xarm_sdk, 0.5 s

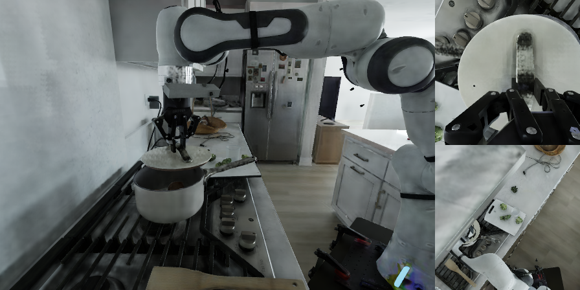R 541 422 233, -2 0 -100, 18 98 0, 24. Camera 50 744 421, 68 -67 -30, -69 -72 2
arm.set_servo_cartesian([541.5, 422.2, 233.1, -180.0, -0.9, 169.8])
arm.set_gripper_position(230)

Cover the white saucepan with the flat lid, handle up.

arm.set_servo_cartesian([538.1, 454.0, 200.1, -179.6, -0.5, 169.8])
arm.set_gripper_position(2)
